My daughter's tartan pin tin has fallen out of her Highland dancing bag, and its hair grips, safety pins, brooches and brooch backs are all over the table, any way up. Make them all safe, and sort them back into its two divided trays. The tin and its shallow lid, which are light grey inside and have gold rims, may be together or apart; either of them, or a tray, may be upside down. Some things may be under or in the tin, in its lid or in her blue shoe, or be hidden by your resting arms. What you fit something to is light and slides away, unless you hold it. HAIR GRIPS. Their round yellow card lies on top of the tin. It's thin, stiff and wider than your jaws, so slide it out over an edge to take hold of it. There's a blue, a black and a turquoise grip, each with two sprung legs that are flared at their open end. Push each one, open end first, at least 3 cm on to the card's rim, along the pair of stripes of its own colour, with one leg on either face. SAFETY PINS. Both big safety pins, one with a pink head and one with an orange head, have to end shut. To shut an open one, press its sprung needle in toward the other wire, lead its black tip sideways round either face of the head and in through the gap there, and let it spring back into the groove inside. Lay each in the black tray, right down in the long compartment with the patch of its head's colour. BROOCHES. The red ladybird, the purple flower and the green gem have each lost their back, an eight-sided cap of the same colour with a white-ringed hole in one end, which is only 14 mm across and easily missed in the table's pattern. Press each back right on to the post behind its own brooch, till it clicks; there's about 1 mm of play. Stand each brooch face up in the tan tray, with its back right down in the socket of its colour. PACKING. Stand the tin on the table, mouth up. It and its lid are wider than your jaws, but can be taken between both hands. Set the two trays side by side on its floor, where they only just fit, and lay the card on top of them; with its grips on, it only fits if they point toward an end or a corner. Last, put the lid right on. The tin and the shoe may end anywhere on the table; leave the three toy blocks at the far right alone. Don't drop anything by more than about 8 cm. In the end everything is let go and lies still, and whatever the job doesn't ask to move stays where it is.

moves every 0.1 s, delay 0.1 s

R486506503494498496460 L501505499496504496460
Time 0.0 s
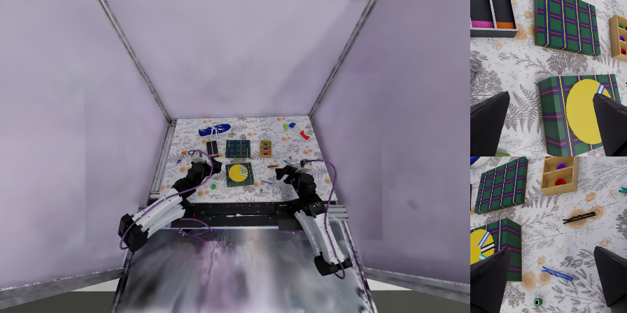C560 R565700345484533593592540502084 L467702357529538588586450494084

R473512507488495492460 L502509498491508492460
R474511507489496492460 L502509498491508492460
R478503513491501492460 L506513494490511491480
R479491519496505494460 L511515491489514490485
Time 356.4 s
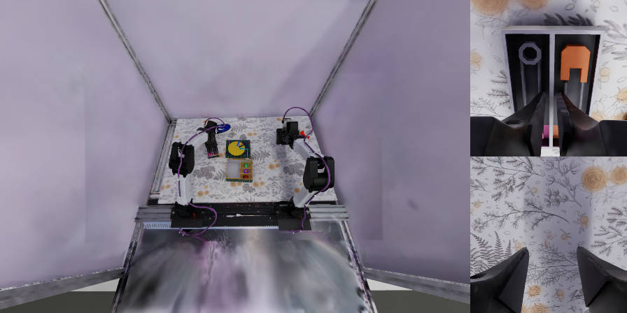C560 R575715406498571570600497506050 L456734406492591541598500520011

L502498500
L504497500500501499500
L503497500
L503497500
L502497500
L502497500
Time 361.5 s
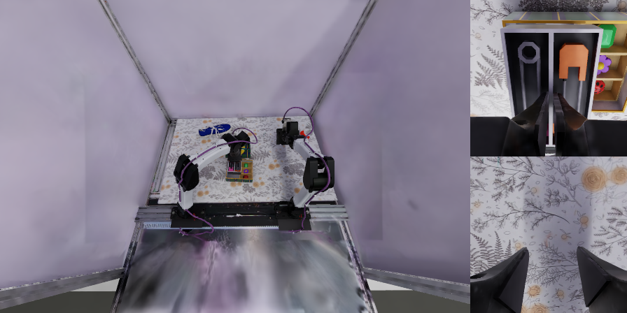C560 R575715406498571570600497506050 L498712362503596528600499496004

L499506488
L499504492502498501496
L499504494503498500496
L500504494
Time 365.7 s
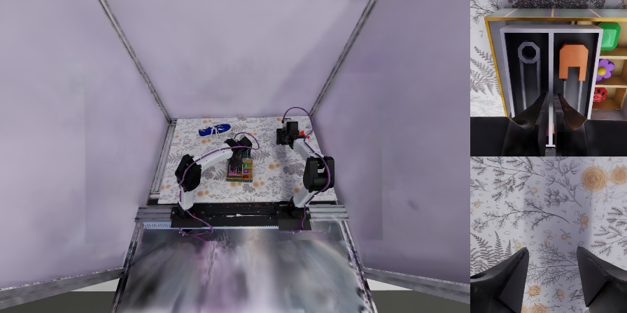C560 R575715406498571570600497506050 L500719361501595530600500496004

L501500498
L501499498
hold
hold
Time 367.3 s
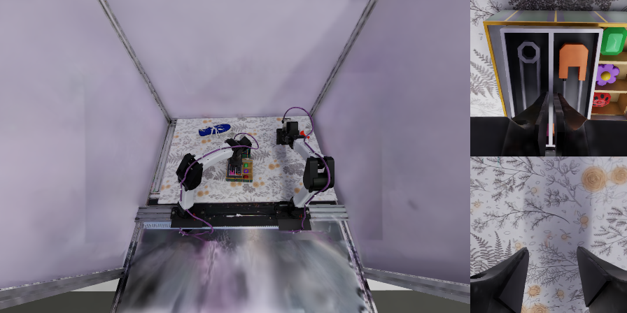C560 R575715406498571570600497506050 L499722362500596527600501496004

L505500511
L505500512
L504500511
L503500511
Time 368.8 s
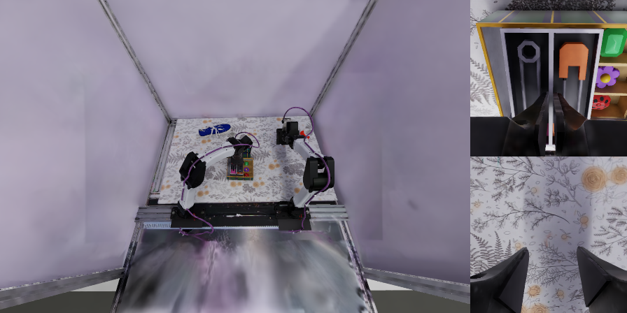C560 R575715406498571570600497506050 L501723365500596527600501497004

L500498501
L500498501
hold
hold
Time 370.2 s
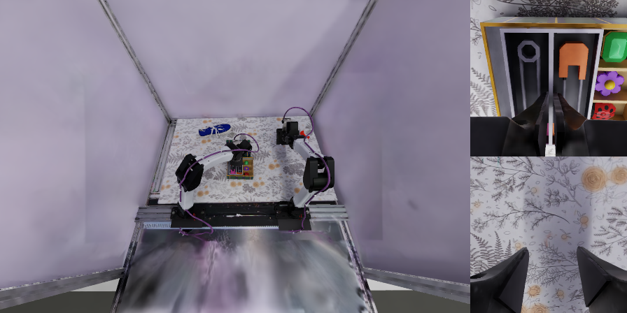C560 R575715406498571570600497506050 L500725366500592539600500499004

L488498496
L486498496
L485498496
L485498495
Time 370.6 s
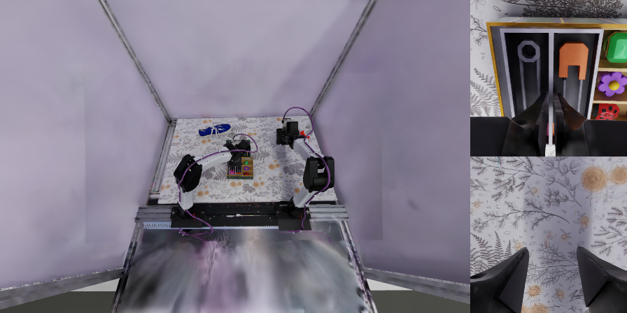C560 R575715406498571570600497506050 L498725366500592540600500500004

L488498495
L491498495
L495498495
L495498494
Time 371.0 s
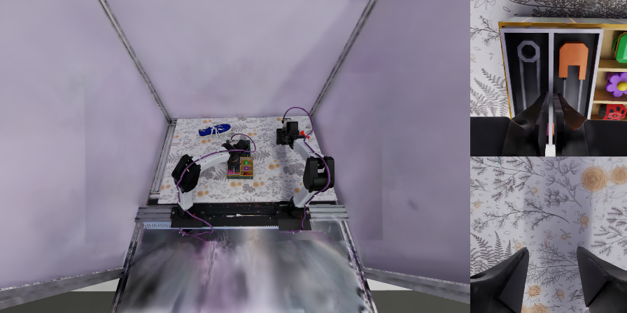C560 R575715406498571570600497506050 L496725366500592540600500500004

L496497494
L497498495
L498500496
L498503496
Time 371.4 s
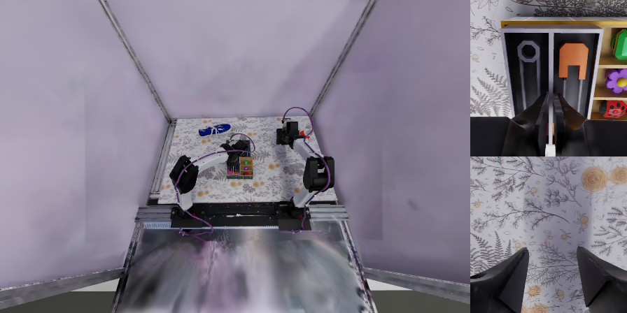C560 R575715406498571570600497506050 L495724366502591541600499499004

L499504496
L499503496
L499503496
L499503496
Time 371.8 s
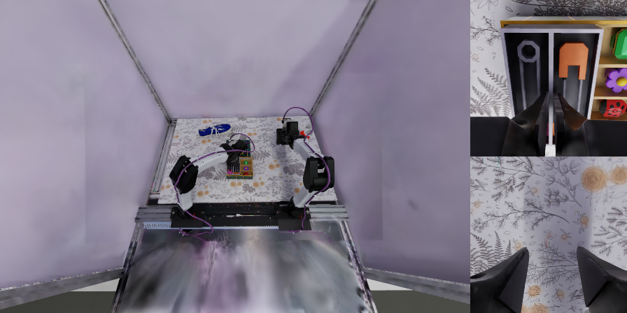C560 R575715406498571570600497506050 L495724366502591541600498498004

L499503496
L499503497
L499502497
L499502497
L498505497
L498508499
L498510500
L498510502
L499511504500499500496
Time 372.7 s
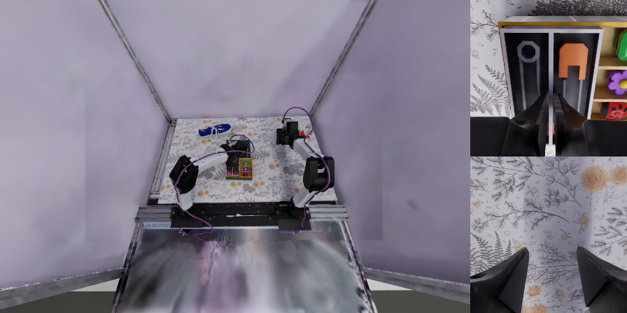C560 R575715406498571570600497506050 L494726364501592539600499497004

L500511505
L500509506
L501508506
L501506506
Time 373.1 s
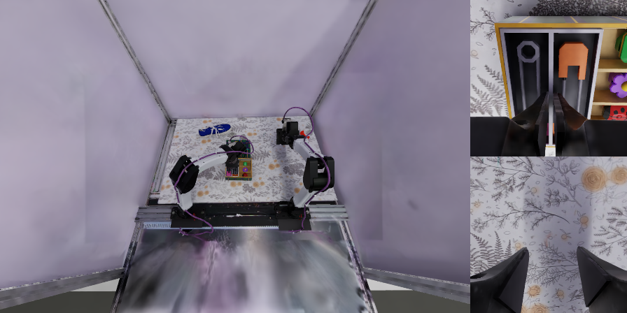C560 R575715406498571570600497506050 L493727364502593538600499497004

L502506507
L502505507
L502505507
L502505507
L502504506
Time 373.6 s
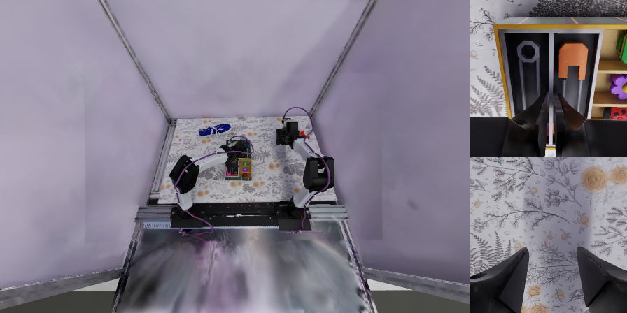C560 R575715406498571570600497506050 L493728364501593537600500497004

L502501505
L502499505
L502498505
L502498504
L502498504
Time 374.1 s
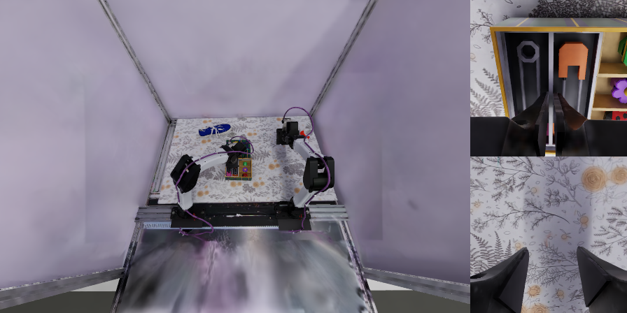C560 R575715406498571570600497506050 L493729364501593537600500497004

L501498504
L501498503
L500498502
L500499502
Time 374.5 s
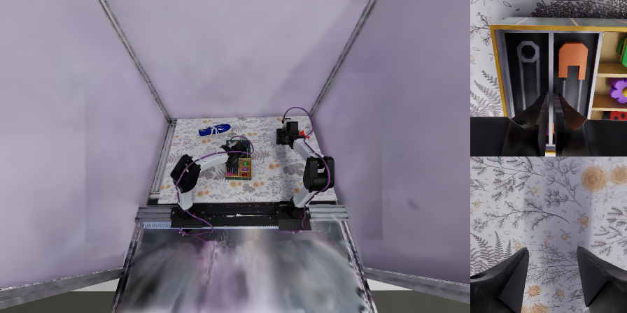C560 R575715406498571570600497506050 L494729365501593538600499498004

hold
hold
hold
hold
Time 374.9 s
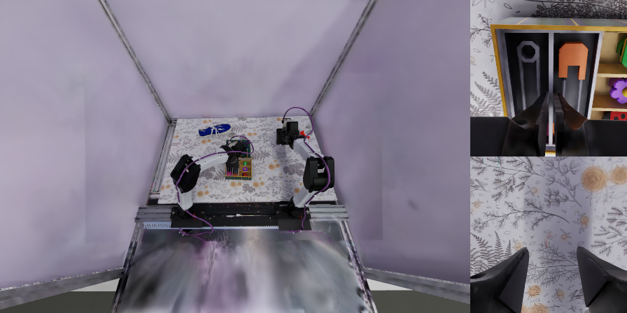C560 R575715406498571570600497506050 L494729365501592539600500498004

hold
L500503499
L501506499501501500496
L501509498
L500511497
L501511497501502501496
L500512496
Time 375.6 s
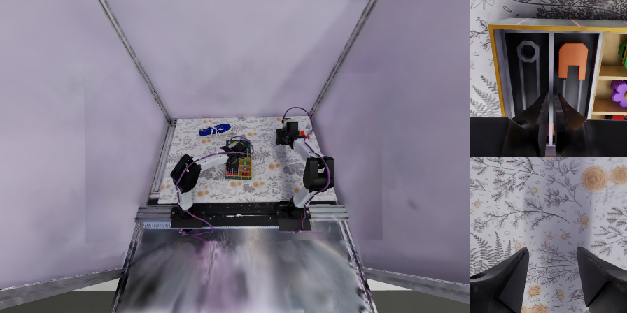C560 R575715406498571570600497506050 L494731366502592540600499498004

L500511496
L499509496
L500506496
L500505495
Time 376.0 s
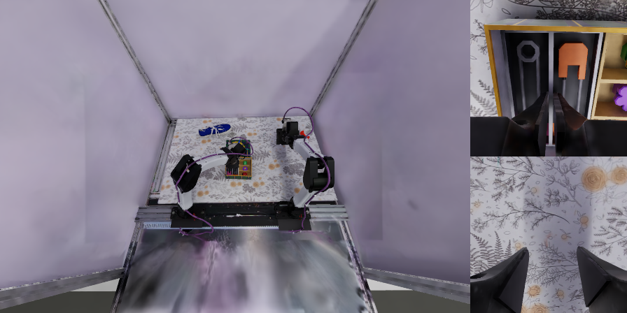C560 R575715406498571570600497506050 L494732366502591541600499498004

L499505496
L499505496
L499505496
L499505496
L499505496
L499505496
L499504496
L499504496
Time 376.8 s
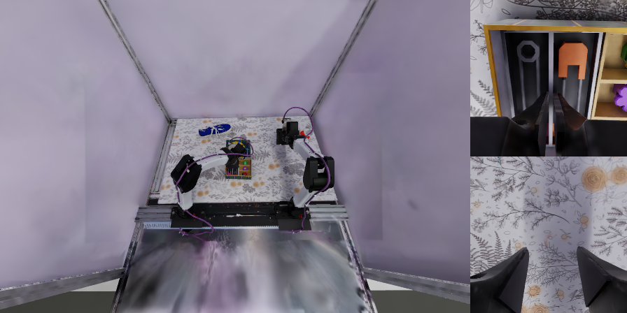C560 R575715406498571570600497506050 L494733366502591542600499498004

L499504496
L499504496
L499504496
L499503496
L499503497
L499503497
L499503497
L499503497
L499503496498501500514
L499503496498501500508
L499503497498501500506
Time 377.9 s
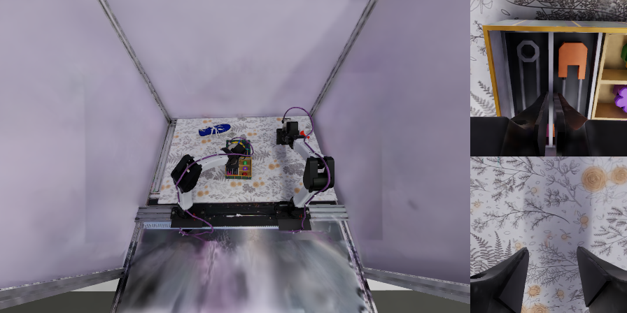C560 R575715406498571570600497506050 L493733366501591542600500497009

L501498499
L500498499
L500498499
L500498499
L500491499
L500483499
L500472498
L502460499
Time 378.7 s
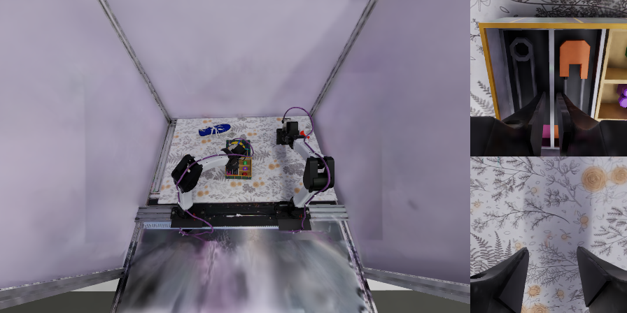C560 R575715406498571570600497506050 L493734364500592539600501496011

L503446502
L504434506504499497500
L508441519507507496539
L511451530509514495539
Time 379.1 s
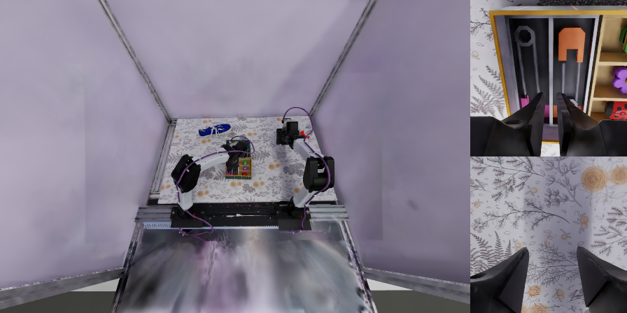C560 R575715406498571570600497506050 L494726364500593537600502495016

L516465540510520495528
L519474548510523495500
L520480542510519495500
L524486544510520494500
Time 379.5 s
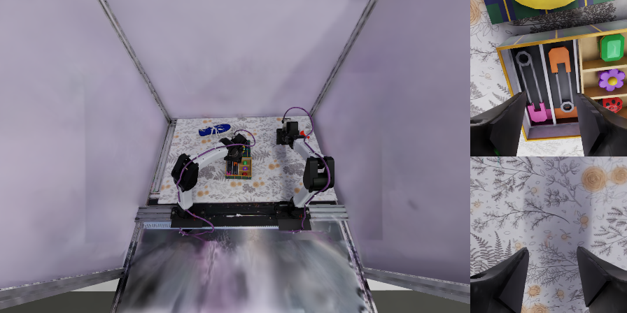C560 R575715406498571570600497506050 L496720372508592539598501479050

L526486545511521494500
L526482544511518493500
L527481549512519492500
L528482550512520492500
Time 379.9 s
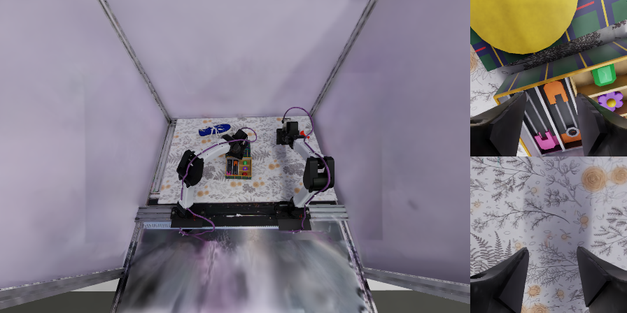C560 R575715406498571570600497506050 L500723381516591538592500461050

L526481545512518492500
L527483548513519492500
L527484548512521492500
L526481545512518492500
